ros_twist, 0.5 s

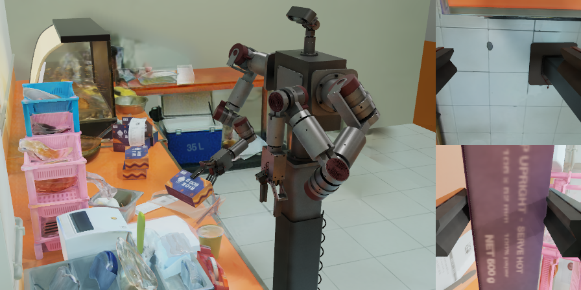R 404 -58 105, 86 40 -32, 28 14 95, 54. L 322 457 223, 2 -3 -100, 1 -100 3, 82. Camera 936 1678 932, -32 -88 -34, -94 34 0

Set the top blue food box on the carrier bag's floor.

right_twist: {linear: {x: 0.000, y: 0.002, z: -0.037}, angular: {x: 0.00, y: 0.00, z: 0.00}}
right_gripper: {position: 0.049}
left_twist: {linear: {x: 0.000, y: 0.000, z: 0.000}, angular: {x: 0.00, y: 0.00, z: 0.00}}
left_gripper: {position: 0.082}
